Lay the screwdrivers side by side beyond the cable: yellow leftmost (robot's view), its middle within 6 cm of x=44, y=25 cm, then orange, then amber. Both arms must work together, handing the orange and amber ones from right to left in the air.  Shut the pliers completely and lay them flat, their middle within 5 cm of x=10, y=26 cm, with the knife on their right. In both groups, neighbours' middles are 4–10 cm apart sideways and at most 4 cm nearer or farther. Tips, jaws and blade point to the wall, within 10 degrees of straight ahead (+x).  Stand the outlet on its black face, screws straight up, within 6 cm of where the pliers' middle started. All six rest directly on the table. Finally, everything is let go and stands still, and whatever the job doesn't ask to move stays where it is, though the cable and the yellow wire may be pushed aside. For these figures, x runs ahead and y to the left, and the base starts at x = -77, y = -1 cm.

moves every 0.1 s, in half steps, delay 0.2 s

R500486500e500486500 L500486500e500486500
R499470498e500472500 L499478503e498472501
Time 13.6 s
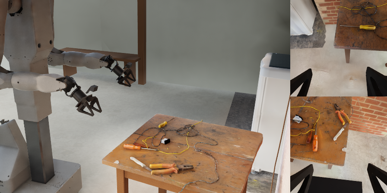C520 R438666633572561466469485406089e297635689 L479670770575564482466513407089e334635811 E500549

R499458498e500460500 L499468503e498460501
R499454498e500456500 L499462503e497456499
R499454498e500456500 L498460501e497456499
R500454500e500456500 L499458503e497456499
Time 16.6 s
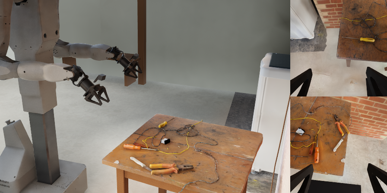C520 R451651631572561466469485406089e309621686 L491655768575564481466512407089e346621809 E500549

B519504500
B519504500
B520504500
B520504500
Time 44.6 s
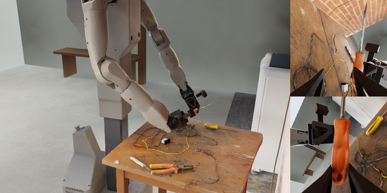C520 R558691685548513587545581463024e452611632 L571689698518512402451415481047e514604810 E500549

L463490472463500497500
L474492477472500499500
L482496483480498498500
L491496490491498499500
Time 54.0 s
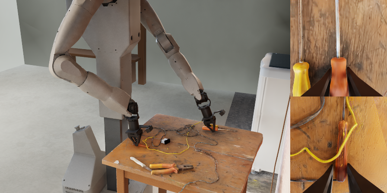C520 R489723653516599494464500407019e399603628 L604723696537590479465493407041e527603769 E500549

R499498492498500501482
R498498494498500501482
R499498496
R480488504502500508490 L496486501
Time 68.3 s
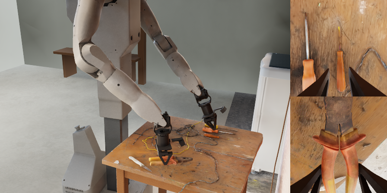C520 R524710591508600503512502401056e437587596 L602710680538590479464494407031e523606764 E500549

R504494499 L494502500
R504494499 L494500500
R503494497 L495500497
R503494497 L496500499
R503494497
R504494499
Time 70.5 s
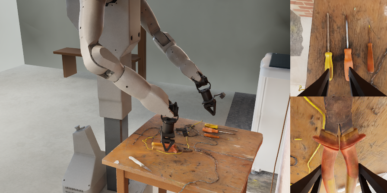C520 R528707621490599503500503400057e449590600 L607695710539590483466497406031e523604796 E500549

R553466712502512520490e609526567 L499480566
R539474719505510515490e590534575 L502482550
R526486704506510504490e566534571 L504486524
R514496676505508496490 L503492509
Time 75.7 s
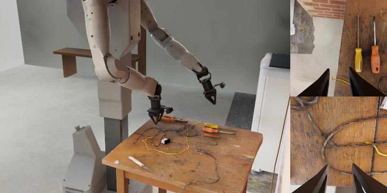C520 R516708689510599503446508416039e449602615 L609689727541590487468500405031e520601811 E500549

R447496364496516506500
R451494362495516504500
R451492362495516504500
R448492361495518504500
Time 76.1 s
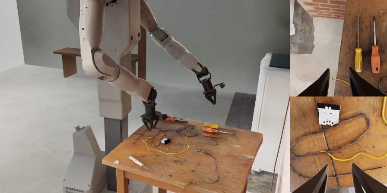C520 R506707661507600500435504424039e437591600 L609689727541590487468500405031e520601811 E500549

R448494361495518504500
R448494361496516506500
R449500363496514506500
R450508365495514504500
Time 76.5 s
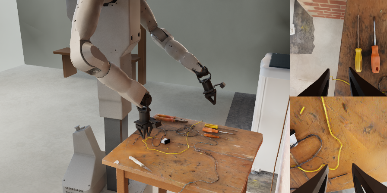C520 R498706639505600498427502431039e429582592 L609689727541590487468500405031e520601811 E500549

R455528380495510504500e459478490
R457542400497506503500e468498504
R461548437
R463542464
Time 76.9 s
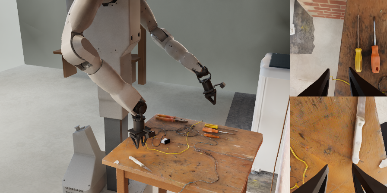C520 R493710614505600495422501438039e423576587 L609689727541590487468500405031e520601811 E500549

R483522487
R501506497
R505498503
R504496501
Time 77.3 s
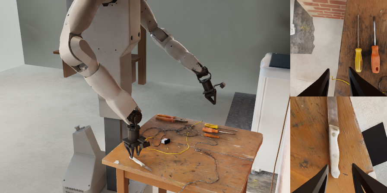C520 R486716610502600495422498437039e421577589 L609689727541590487468500405031e520601811 E500549

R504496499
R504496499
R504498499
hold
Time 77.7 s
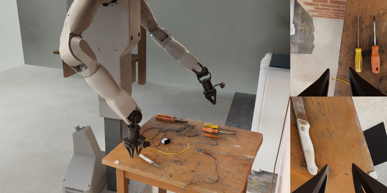C520 R486716610502600495422499437039e421577589 L609689727541590487468500405031e520601811 E500549

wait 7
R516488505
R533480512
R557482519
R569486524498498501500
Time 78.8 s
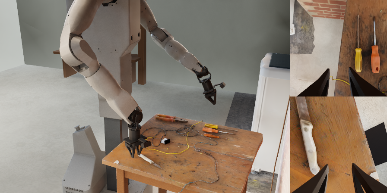C520 R491714611503600495422499437039e424579589 L609689727541590487468500405031e520601811 E500549

R556504524
R540516519e516536530
R514514504e503524522
R487510504
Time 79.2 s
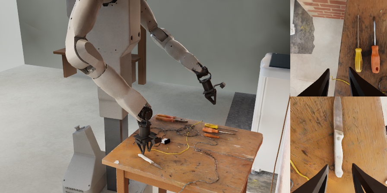C520 R504714615505600496423501436039e428582591 L609689727541590487468500405031e520601811 E500549

R473508502500500506500
R482504497
R487500494
R489500493
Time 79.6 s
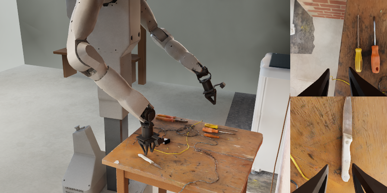C520 R504715616504600496423501436039e428584594 L609689727541590487468500405031e520601811 E500549

R492498496
R492498496
R494498496
R497498497
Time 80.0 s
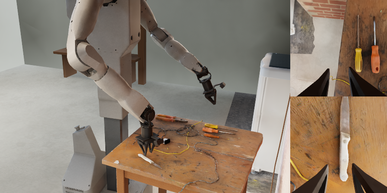C520 R503715616503600496423500436039e428584594 L609689727541590487468500405031e520601811 E500549

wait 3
R497504503
R495508504
R495508504
R496508506
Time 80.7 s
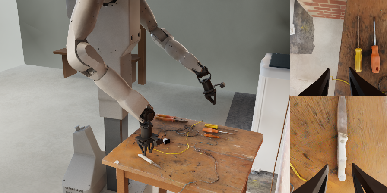C520 R502716615503600495423499436039e428584594 L609689727541590487468500405031e520601811 E500549

R497510511
R497510511501502497500
R500512513
R504514511e495514516
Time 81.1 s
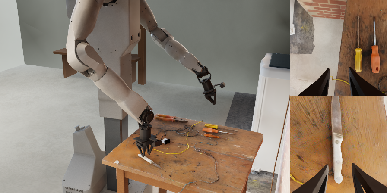C520 R500718615502600494422498437039e427585595 L609689727541590487468500405031e520601811 E500549

R505512509e495514516
R502514514
R502516512
R505512509
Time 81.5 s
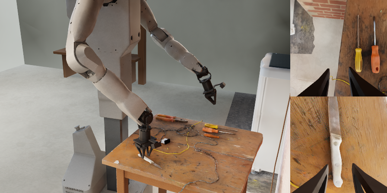C520 R500720614502600494422498438039e427587596 L609689727541590487468500405031e520601811 E500549

R506510511
R506510511
R506510511
R506510511
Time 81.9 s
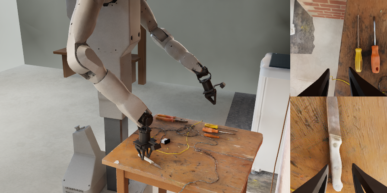C520 R500722614502600494421498438039e427588597 L609689727541590487468500405031e520601811 E500549

R508510510
R507510508
R507510508
R500500500500500500500
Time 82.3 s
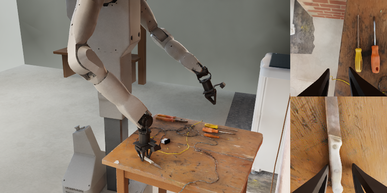C520 R500723615502600495422498438039e428589598 L609689727541590487468500405031e520601811 E500549

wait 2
R501498502
R501496502
R501496502
R501496502
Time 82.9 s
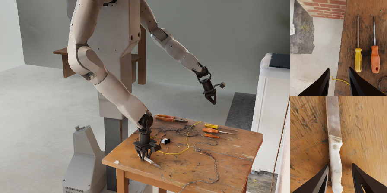C520 R500723615502600495422498438039e428589598 L609689727541590487468500405031e520601811 E500549

R501494502
R501494502502498499461
R500496500500498500461
R500498500500500500476
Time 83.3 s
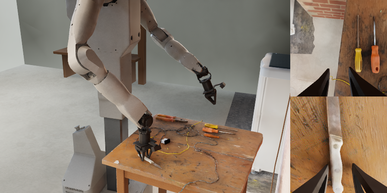C520 R500723615502600495422498438024e428589598 L609689727541590487468500405031e520601811 E500549

R503498501500500500483
R503496501500500500483
R503498501500500500483
R502476499
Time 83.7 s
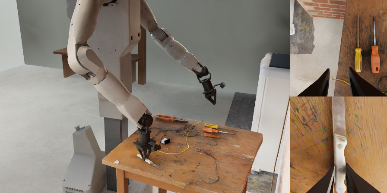C520 R499723615502600495422498437017e427588597 L609689727541590487468500405031e520601811 E500549

R501454502
R499440498
R498438488
R498462488e479480486
R498486492e487494498
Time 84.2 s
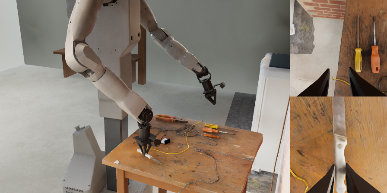C520 R500712615502600495422498437017e425585594 L609689727541590487468500405031e520601811 E500549

R490502501
R488504508
R494500506
R499498504
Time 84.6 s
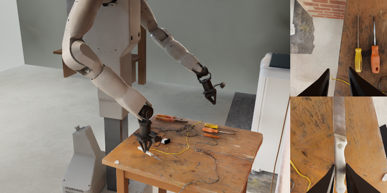C520 R499712614502600494422498438017e423583593 L609689727541590487468500405031e520601811 E500549

hold
hold
hold
hold
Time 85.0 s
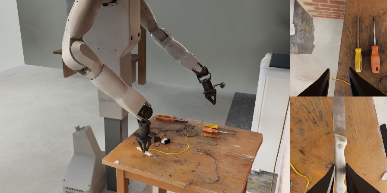C520 R499712614502600494422498438017e423583593 L609689727541590487468500405031e520601811 E500549

hold
R509494520503492503490
R520492542506484506490
R541486575509474508490
R559480597509468508490
R571476616511462509490
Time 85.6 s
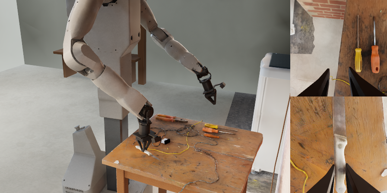C520 R499712621496600497429495430017e427586595 L609689727541590487468500405031e520601811 E500549

R574476623514458512490
R573476626514458512490
R574476625512460511490
R566480626511466507490
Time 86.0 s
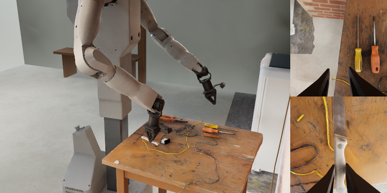C520 R512708647484599503456496410017e441593603 L609689727541590487468500405031e520601811 E500549

R559484630509472503490
R543490633508482498490e590508536
R543492633506486492490e581510541
R543494631503496482490
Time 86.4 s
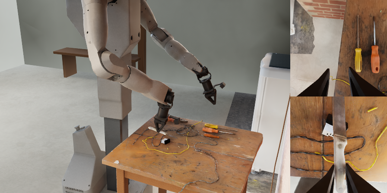C520 R518707672480598505473499404017e455599612 L609689727541590487468500405031e520601811 E500549

R532498637503504478490
R510506640503508478490
R490514644502510480490
R486520645502510480490e513534578
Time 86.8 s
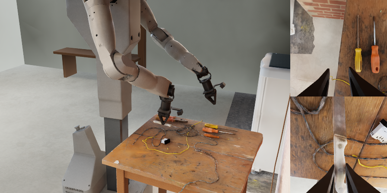C520 R526707693494600505471503404017e462603622 L609689727541590487468500405031e520601811 E500549

R496520642500508481490e520532586
R509534606492504490490
R522548579489504497490
R521544546490502501490
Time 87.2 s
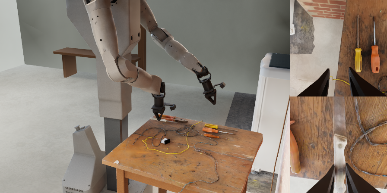C520 R522713719504600503467504406017e465610637 L609689727541590487468500405031e520601811 E500549

R519532527492500501490
R509524510
R504520499
R503510497
